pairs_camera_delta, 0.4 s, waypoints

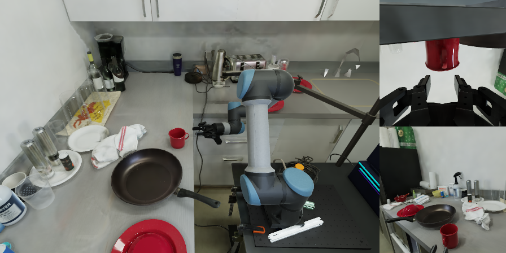R 40 24 1151, -91 5 -41, 36 58 -73, 38. Camera 801, 0 -78 -62

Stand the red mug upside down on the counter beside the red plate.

position x=-42 y=+27 z=-6 rotation rx=+0.2 ry=+3.4 rz=+2.8 grip=-1
